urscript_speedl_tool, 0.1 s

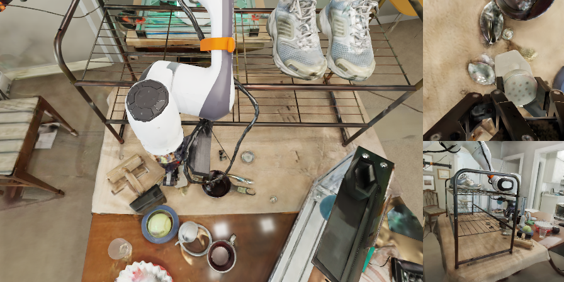R -102 634 226, 0 100 1, -8 1 -100, 40. Camera 739, 0 89 45, 100 0 0

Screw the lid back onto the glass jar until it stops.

speedl(in_tool([-0.003, 0.001, -0.003, -0.05, 0.00, 0.52]), a=5)
rq_move(64)
